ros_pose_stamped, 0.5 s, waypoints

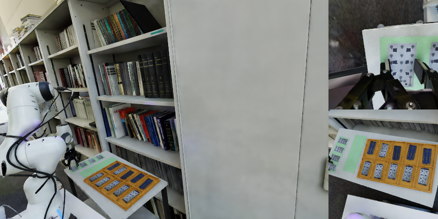R 348 425 -15, 2 8 -100, 96 -30 0, 42. Camera -245 -837 643, 81 53 -25, 52 -84 -12
pose: {position: {x: 0.3482, y: 0.4253, z: -0.0149}, orientation: {x: -0.804, y: -0.593, z: -0.032, w: 0.026}}
gripper: {position: 0.0424}

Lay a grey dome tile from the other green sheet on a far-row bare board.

pose: {position: {x: 0.3584, y: 0.4054, z: 0.0281}, orientation: {x: -0.743, y: -0.668, z: -0.030, w: 0.031}}
gripper: {position: 0.0301}
